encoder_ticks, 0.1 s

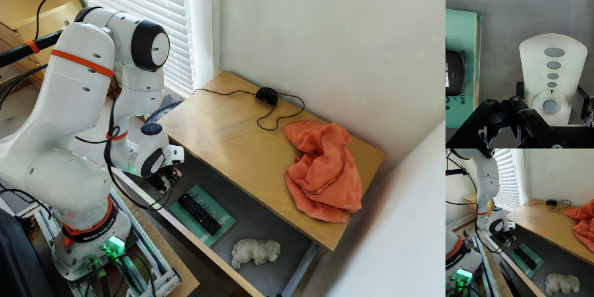R joints 24 51 0 -153 -1 205 16, 273 125 -170, -1 0 -100, -15 99 1, 51. Camera 72 -433 807, 40 43 -80, 74 -67 1
2324,2627,2049,306,2041,4380,2227,51

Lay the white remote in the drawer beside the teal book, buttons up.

2335,2686,2044,347,2052,4397,2229,10
